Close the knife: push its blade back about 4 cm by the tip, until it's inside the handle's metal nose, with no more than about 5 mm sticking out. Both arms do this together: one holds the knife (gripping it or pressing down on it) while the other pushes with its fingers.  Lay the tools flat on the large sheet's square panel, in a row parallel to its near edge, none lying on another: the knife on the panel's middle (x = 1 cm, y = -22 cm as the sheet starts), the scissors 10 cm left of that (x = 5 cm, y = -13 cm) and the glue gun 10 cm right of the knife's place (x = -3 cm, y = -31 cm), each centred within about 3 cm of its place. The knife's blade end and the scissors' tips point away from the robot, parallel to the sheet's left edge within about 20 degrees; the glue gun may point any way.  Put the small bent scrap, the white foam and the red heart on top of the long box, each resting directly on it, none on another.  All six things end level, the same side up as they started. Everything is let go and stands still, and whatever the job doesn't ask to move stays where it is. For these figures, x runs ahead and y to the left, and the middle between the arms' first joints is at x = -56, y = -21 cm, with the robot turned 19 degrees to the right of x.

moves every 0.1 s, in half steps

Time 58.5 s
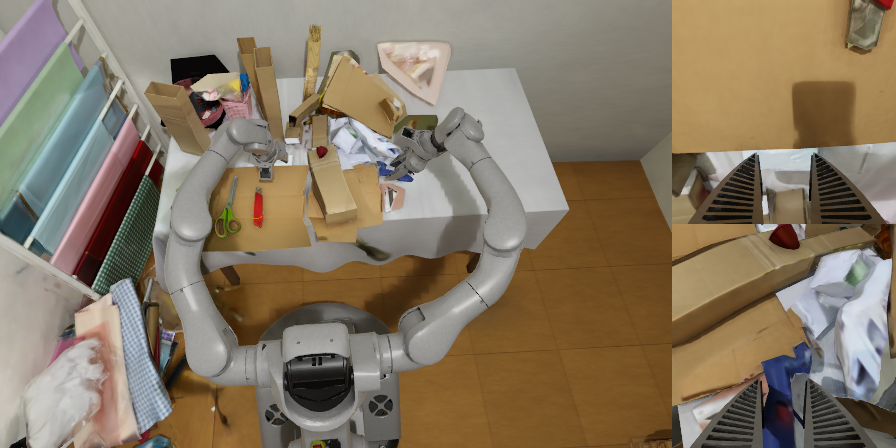C562 R549773446458589518528494596046e601706349 L451785464498591542400497502056e424692354

hold
L504498504500500500540
L505498508502500500540
L507498511502500500537
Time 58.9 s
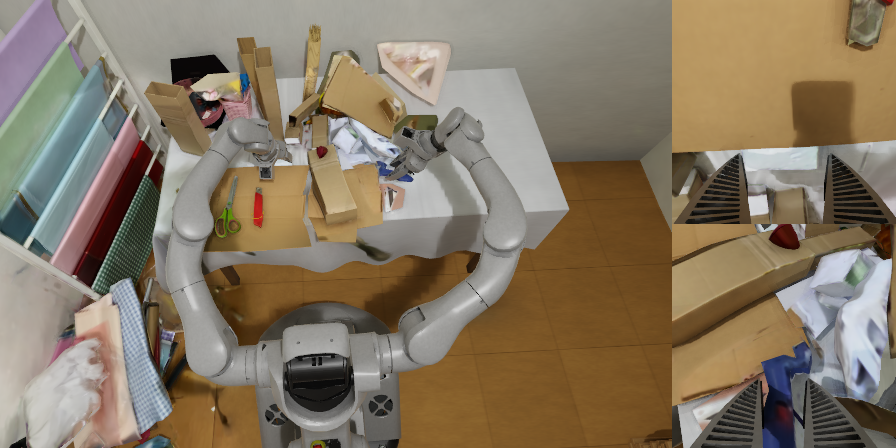C562 R549773446458589518528494596046e601706349 L451785465498591542400496502096e425692355

L507496513502500498519
L505496512502502500509
L505498510
L507500511
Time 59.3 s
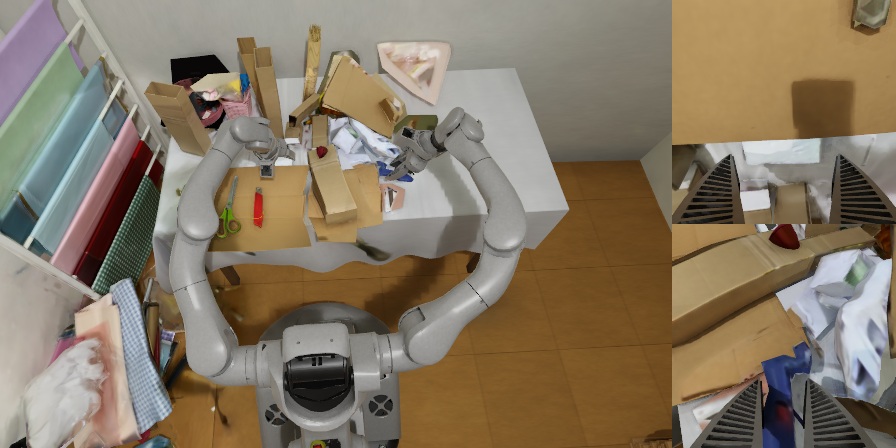C562 R549773446458589518528494596046e601706349 L452785467498590543400496503109e428693356

L505500506
L505500506
L505500508
L506504504e498502502
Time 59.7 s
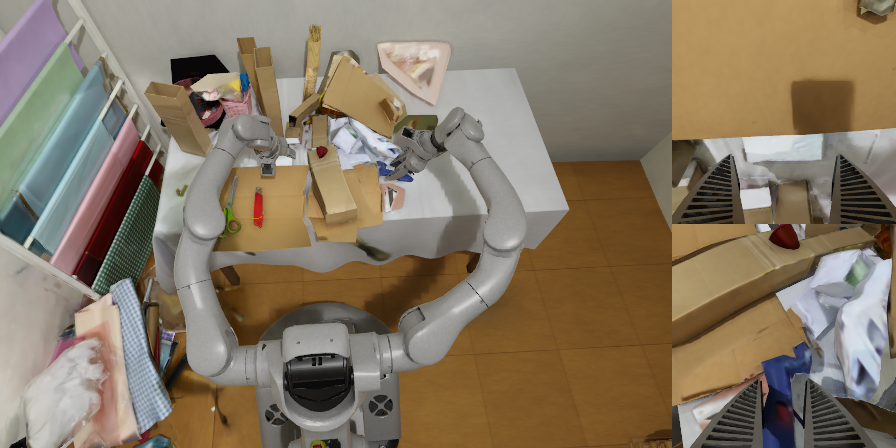C562 R549773446458589518528494596046e601706349 L453785469498590543400496503109e431694357

L504508500e488502499
L498510500
L498508502
L500508502e488496497
